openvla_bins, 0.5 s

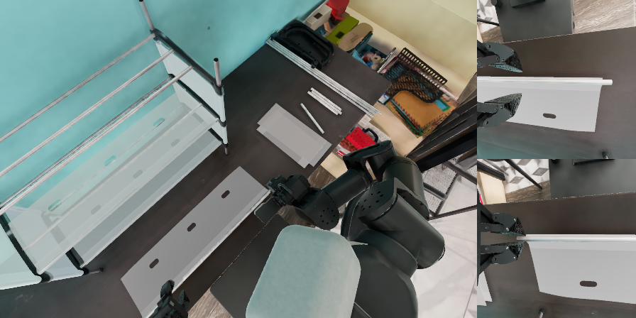R 129 116 949, -12 11 99, -69 -73 0, 9. L -204 431 811, -12 -3 99, -67 -74 -10, 40. Camera 996, 0 -34 -94

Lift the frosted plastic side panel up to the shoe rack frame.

121 114 110 148 110 133 0 123 115 111 140 101 132 111
